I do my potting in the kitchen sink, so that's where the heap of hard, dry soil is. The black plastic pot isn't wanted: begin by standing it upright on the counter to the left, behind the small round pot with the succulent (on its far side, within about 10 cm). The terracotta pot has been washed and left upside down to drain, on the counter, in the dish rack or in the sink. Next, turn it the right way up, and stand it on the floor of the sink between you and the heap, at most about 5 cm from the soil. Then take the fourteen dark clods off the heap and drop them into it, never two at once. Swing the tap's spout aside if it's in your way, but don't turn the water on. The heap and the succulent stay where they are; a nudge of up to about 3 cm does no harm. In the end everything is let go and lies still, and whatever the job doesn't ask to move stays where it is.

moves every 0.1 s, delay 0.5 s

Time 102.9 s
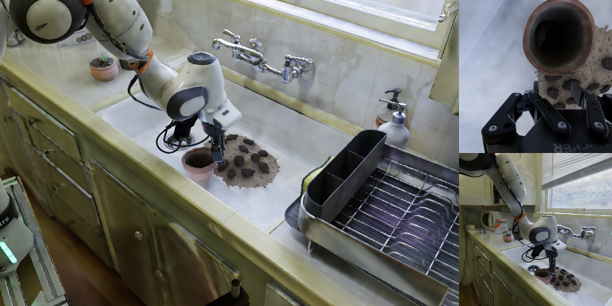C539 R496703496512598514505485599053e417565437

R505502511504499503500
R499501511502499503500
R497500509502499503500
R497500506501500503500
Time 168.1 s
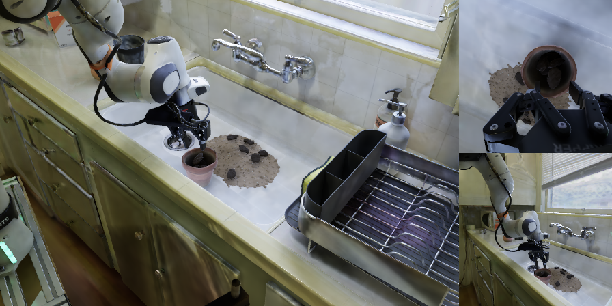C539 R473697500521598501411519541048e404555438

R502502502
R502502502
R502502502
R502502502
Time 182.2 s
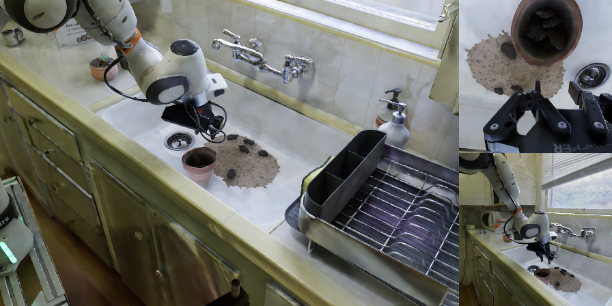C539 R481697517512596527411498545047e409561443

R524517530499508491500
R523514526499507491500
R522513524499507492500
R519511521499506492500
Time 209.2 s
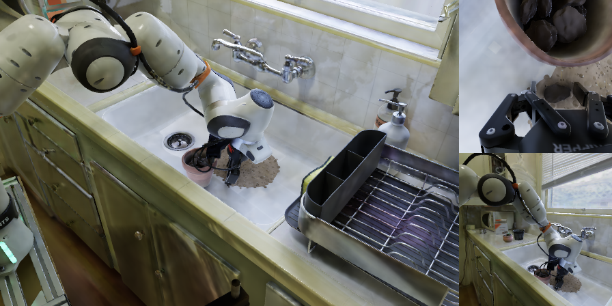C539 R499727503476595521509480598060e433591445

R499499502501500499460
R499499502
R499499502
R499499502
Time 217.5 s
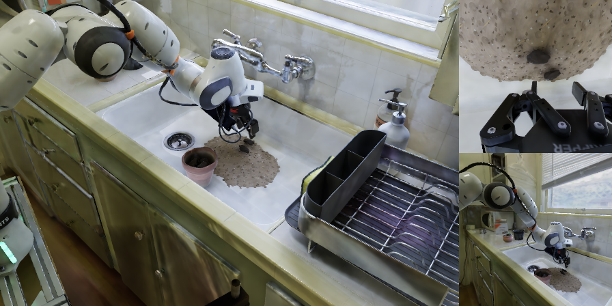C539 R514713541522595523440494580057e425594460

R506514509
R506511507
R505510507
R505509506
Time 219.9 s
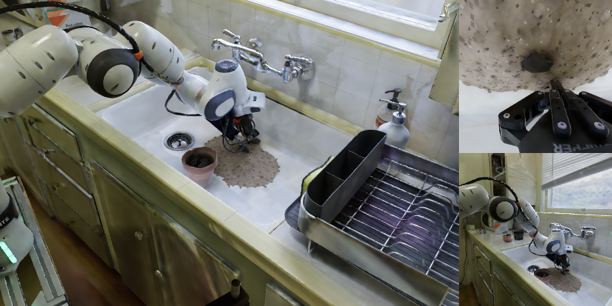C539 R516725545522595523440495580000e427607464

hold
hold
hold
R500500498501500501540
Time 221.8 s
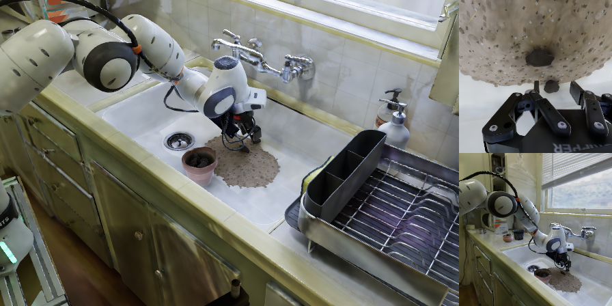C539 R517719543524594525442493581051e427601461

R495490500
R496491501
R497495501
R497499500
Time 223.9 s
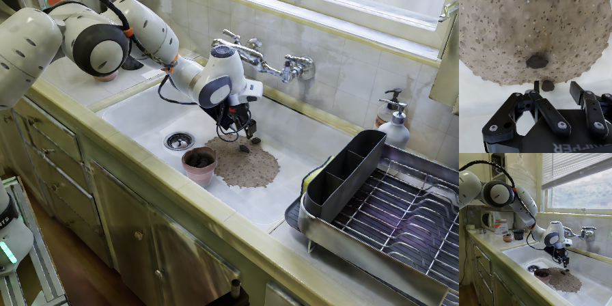C539 R512713539519596520444494582051e424592460

R502500494498506500500
R503502495498504499500
R503501496499503499500
R503501497499503499500
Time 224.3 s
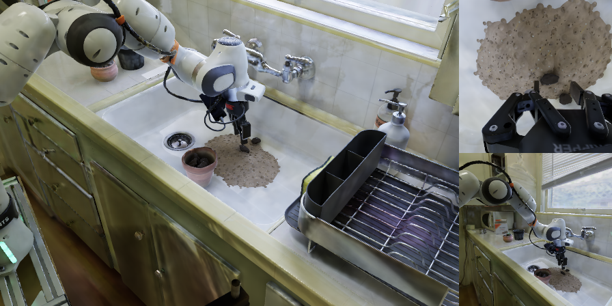C539 R508710530510599503467501595051e421590463

R502501498
R501502499
R501502499
hold
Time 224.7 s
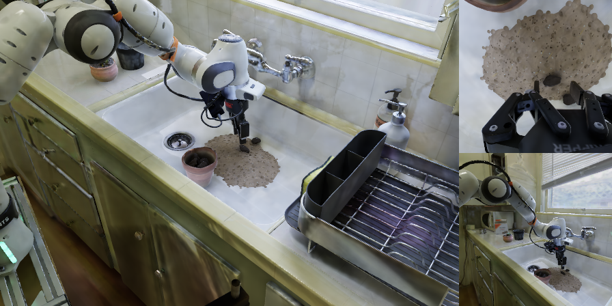C539 R508710529510600502470501596051e420589463

R501502499
R501502499
hold
hold
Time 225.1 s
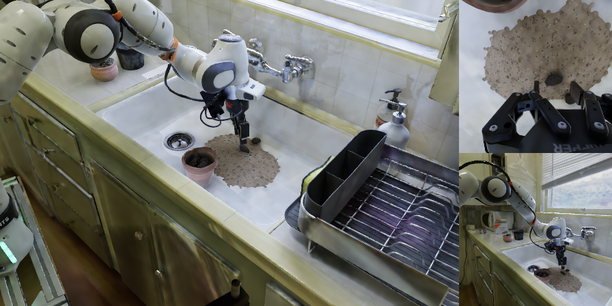C539 R509710529510599501472502596051e420589464

hold
hold
hold
hold
R507509506
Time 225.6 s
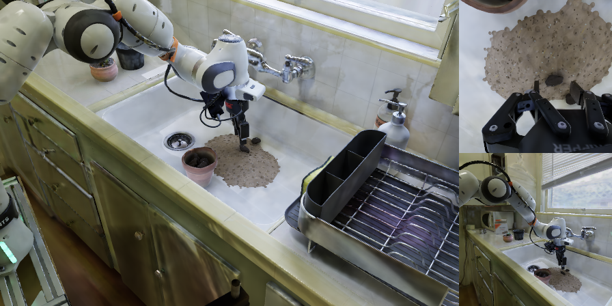C539 R509711528510599501473502596051e420589464

R511517510
R514523513
R512521512
R510521509
R508518506
R506515504
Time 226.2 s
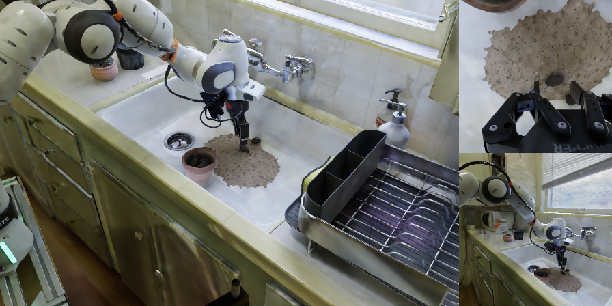C539 R509711529510599501472502596051e420590464

R505513502
R505511501
R505510501
R505509501
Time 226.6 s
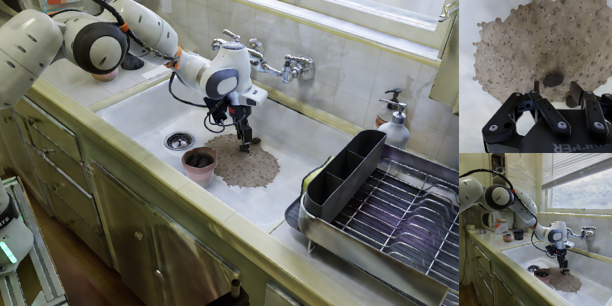C539 R511718531511599500472503596051e422598466

R505507501
R504506501
R504504500
R504502500
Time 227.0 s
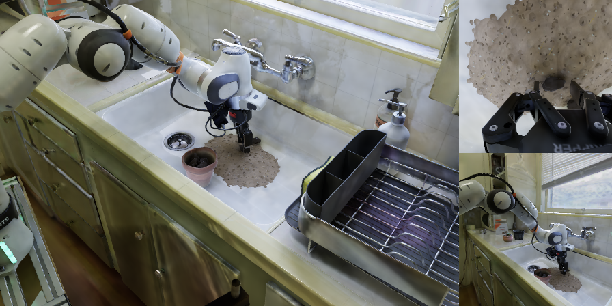C539 R512722532511599500472503596051e423601467

R504501500
R503501500
R503500500501501500460
R503500500501501500460
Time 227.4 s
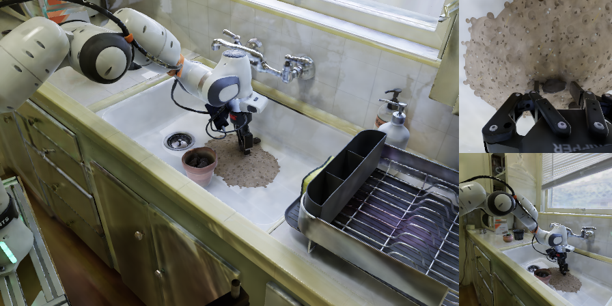C539 R512724532511599500472503596051e423603467

R502500500501501500460
R501501502501500500460
R500502503501500500463
R499502503501500500463
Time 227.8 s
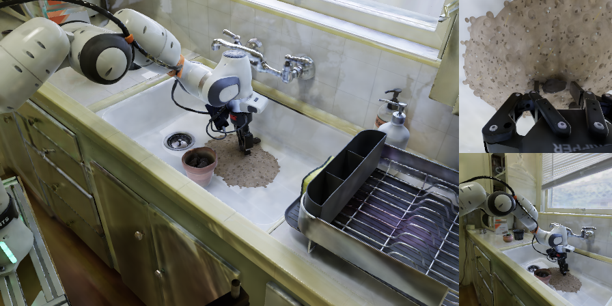C539 R512724532511599500472503596050e423603467

R499502503501500500463
R499501503
R499501503
R499501503
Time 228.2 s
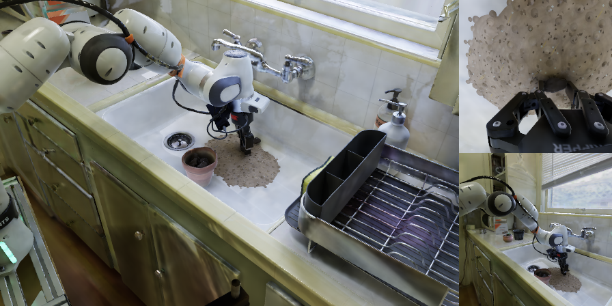C539 R513724531511599499472504596038e423603467

R499501503
R499501503
R499501503
R499501503
R499501503
R498486503
R496470503
R482455490
R468443473
R454438456
R457451458
R449451452
R445451448
R453462456
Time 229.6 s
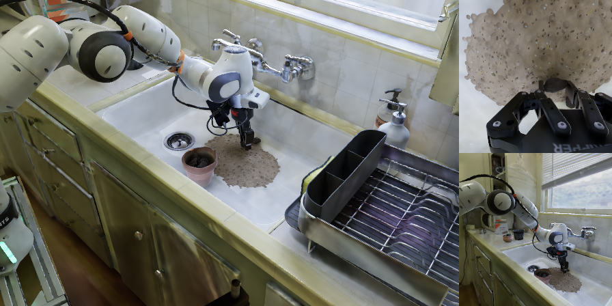C539 R513717533512599502472502596038e422597465

R450457452
R451470451
R449482447
R457490454
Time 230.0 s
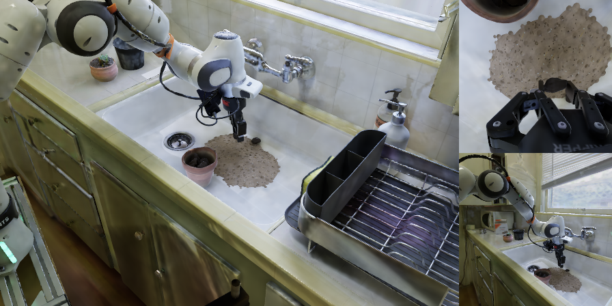C539 R506706526511599502473501596038e417582461

R459496455
R462496458
R464496460
R471494467
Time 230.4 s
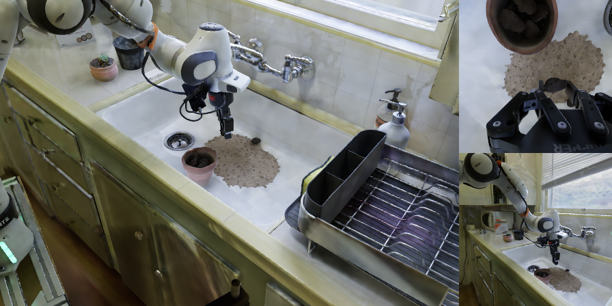C539 R495697517511599501472502596038e410569455

R474492470
R477492473
R478492474
R479493476
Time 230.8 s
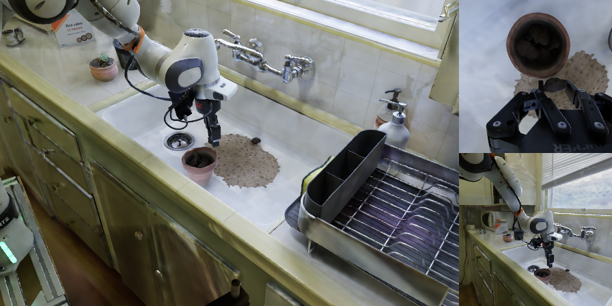C539 R486698507510599501472502596038e406562450

R480493477
R482493479
R483493479
R483492480
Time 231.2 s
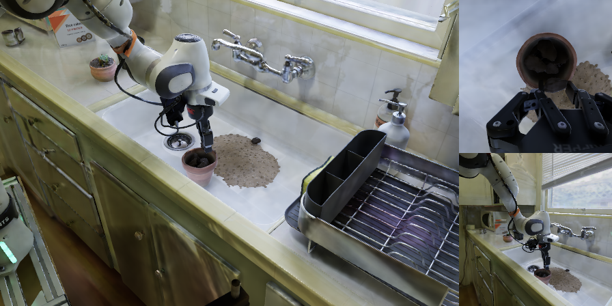C539 R482699503510599501472502596038e404560448

R485492481
R486492483500500500515
R488492484500500500515
R489492486500500500515
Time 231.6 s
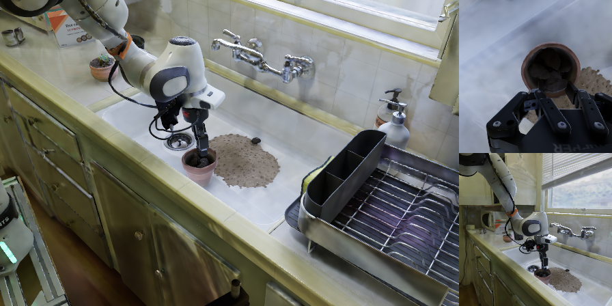C539 R479699500510599501472502596038e402558447

R490492486500500499510
R491492487
R491492487
R491493488
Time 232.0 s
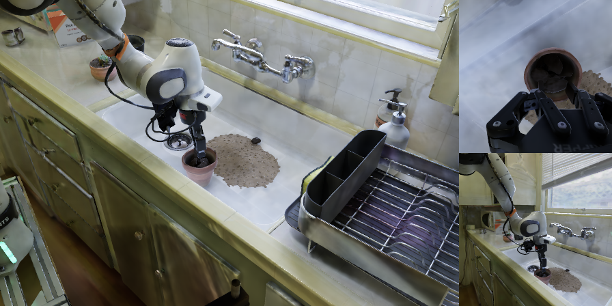C539 R477699498510599501472502596040e402557446

R492495492
R495497495
R498500498
hold
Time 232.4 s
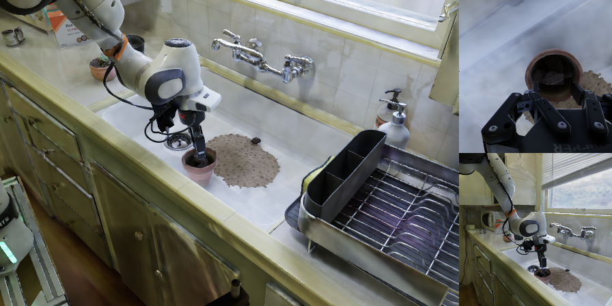C539 R477699497511599501472502596053e401556446

R502502501
R503502501
R503502501
R503502501
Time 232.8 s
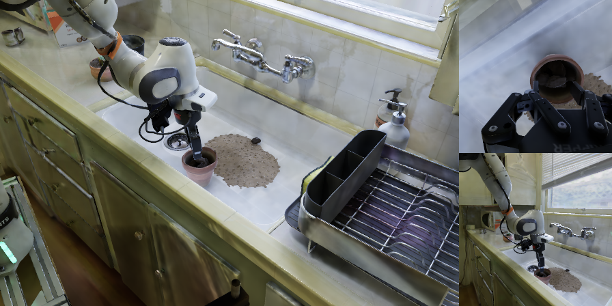C539 R474697494511599501473502596053e398554444

R502502502
R502502502
R502502502
R502502502
R506503506e505504504
R518505517501496498500e511511510
R533508534502491496500e521520517
R549514552503485494500e532532525
R561521568505481493500e542546530
R569529579506478492500e550559532
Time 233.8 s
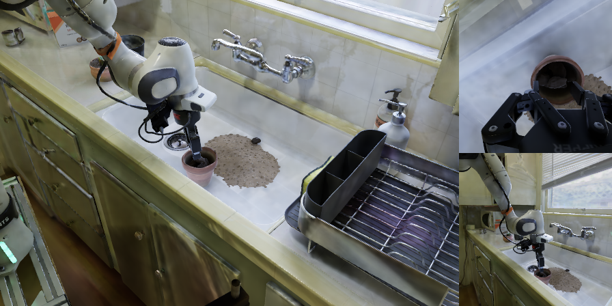C539 R474697494511599501472502596053e399555444

R574536583508477491500e555570531
R574539583509478491500e556578527
R572540578510479491500e553582521
R567537570511482491500e547582514
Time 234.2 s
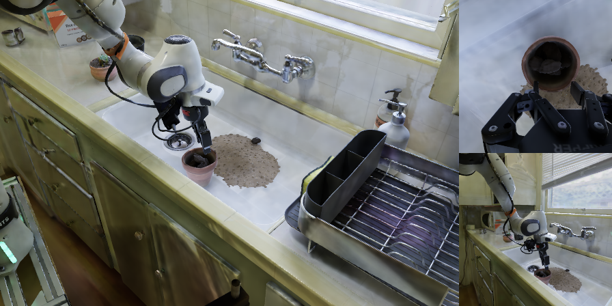C539 R482698503516599504462502593053e403559448

R560531558510486492500e540576508
R551524545509490493500e531565503
R539515531508493495500e522548500
R527507520506497497500e514531498
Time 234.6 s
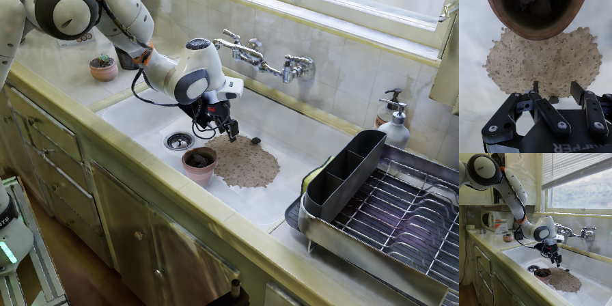C539 R500705526523596515441501581053e415575457

R517501512505499499500
R510497508504500500500
R507496506503500501500
R505496504
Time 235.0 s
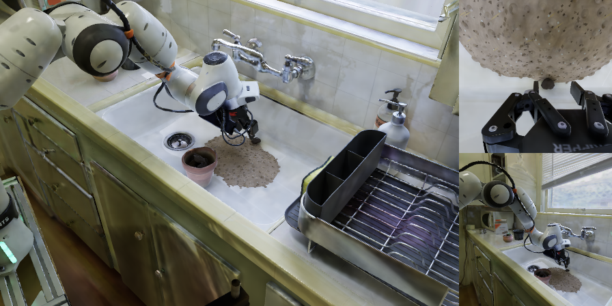C539 R515715541528592526429501571053e425593460

R504497503
R503498501
R502500499
hold
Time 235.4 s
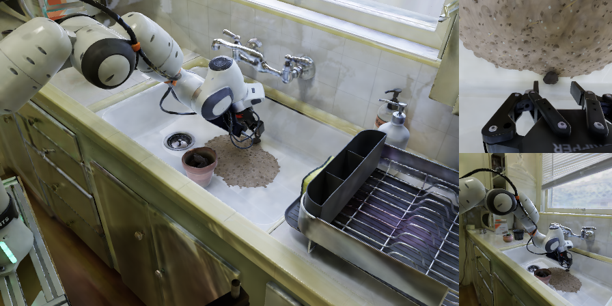C539 R519717544529591529427501569053e427600461

hold
R498501500
R498500500
hold
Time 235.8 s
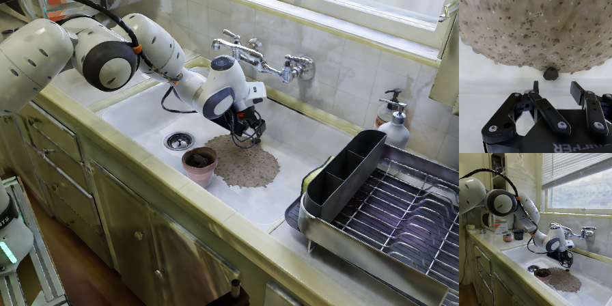C539 R520716545529590531428499569053e428600460

hold
hold
hold
R503509504503498503494
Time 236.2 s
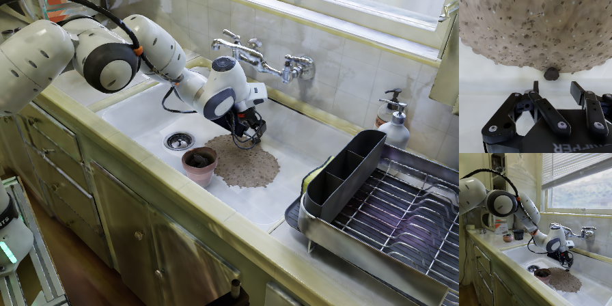C539 R520716545529590532428499569053e428601459

R506517508505496506494
R510521509507496507495
R513523509506498505500
R512521509505500502500
R508519512504500501500
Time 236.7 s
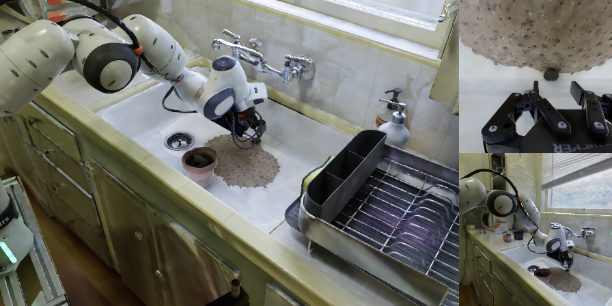C539 R520716545528591531427499569052e429602459

R504515513503500501500
R503512512
R504510510
R504509509
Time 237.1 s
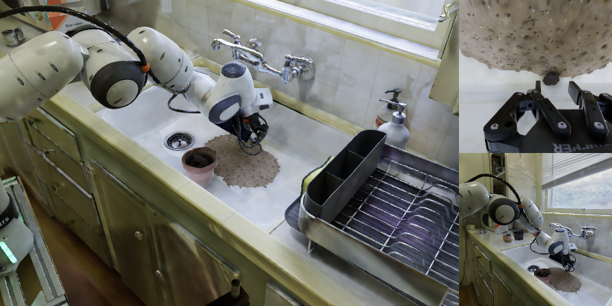C539 R522721546522591535425492566047e432607456

R503507509
R502506509
R501504508
R500503507
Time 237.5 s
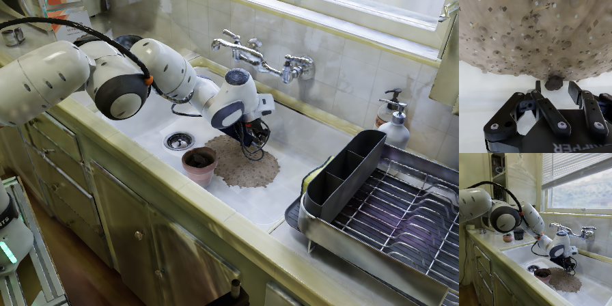C539 R523726548521591537425491565047e433614457

R500502506
R499501505
R499501504501501500460
R499500502500501500460
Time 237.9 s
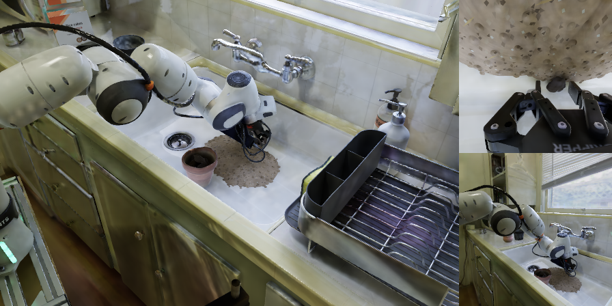C539 R524728549521590537425490565047e433617457

R500500500500501499460
R500501498500500499465
R500501498500500499468
R500501498499500499468
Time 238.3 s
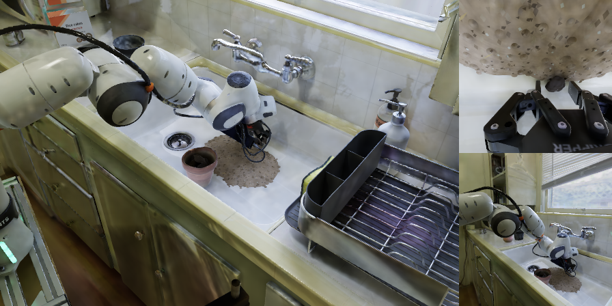C539 R524728550521590538425489565045e433618458

R500501498499500499468
R500501498
R500501498
R500501498
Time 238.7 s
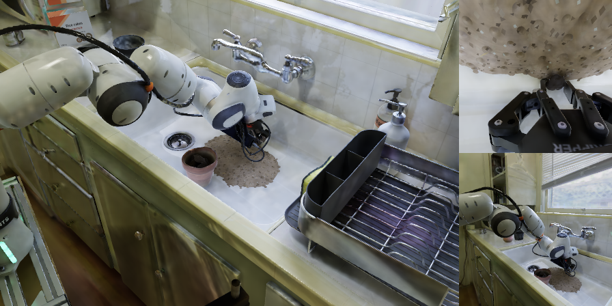C539 R524728551521590538425489565032e432618458

R500501498
R500501498
R500501498
R500501498
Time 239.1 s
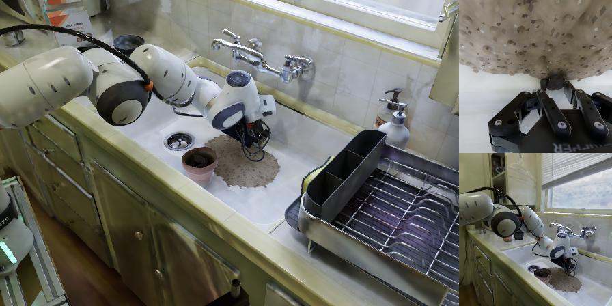C539 R524728551521590538425490565032e432618458

R500501498
R497487492
R493472486
R481462473
R467454461
R455451450
R457461457499500503490
R450460456500499503490
R445459456500499503490
R440455453
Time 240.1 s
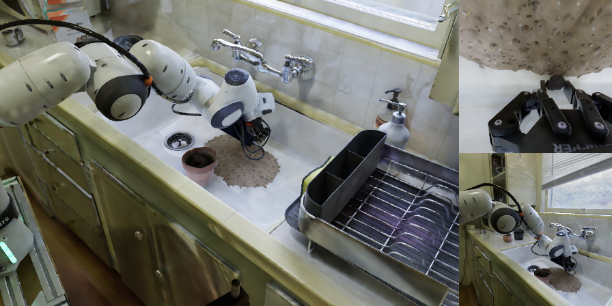C539 R524724549523589538425491565032e432613457

R449463463
R448460461
R446458460
R442455456
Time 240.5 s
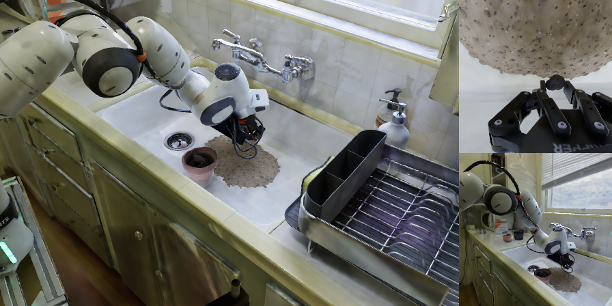C539 R517715538524590538426491567032e431595451

R440452451
R451462462
R454475463499497500490
R454487465499497499490
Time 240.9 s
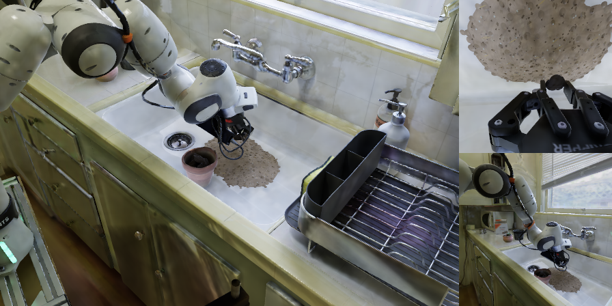C539 R506705526522590538427490567032e426578442

R460493473500497499490
R460496472500497499490
R463495473500497499490
R465494474500497498490
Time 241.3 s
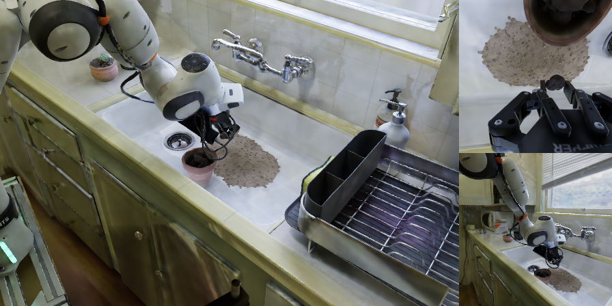C539 R496697516521590538427489568032e421567434

R472492481500497498490
R474491484499497498490
R476490488499497498490
R478490489500497498490
